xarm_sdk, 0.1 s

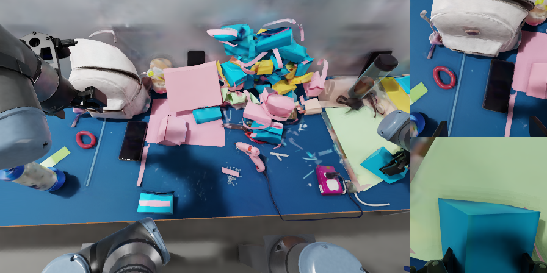R 292 -669 27, 1 0 -100, 61 -79 1, 67. L 370 285 283, 26 4 -97, 15 -99 0, 88. Camera 69 5 743, 44 -4 -90, -4 -100 3
right.set_servo_cartesian([292.1, -669.1, 26.7, 179.6, -0.2, 37.5])
right.set_gripper_position(654)
left.set_servo_cartesian([370.2, 284.5, 283.3, 179.9, -15.0, 8.9])
left.set_gripper_position(850)

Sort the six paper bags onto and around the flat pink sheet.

right.set_servo_cartesian([291.2, -669.2, 44.4, 179.7, -0.5, 37.4])
right.set_gripper_position(656)
left.set_servo_cartesian([370.3, 284.5, 283.1, 179.9, -15.0, 8.9])
